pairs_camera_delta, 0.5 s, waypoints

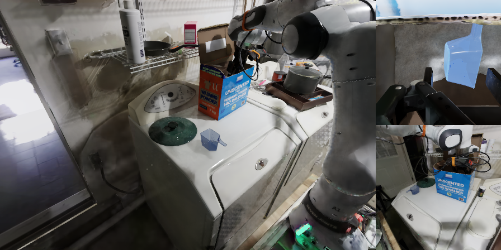R 260 -289 1055, -17 69 70, -73 39 -56, 63. Camera 562, 1 -81 -58

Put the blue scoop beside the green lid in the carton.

position x=+11 y=-73 z=-84 rotation rx=+0.1 ry=+0.4 rz=+0.1 grip=-1
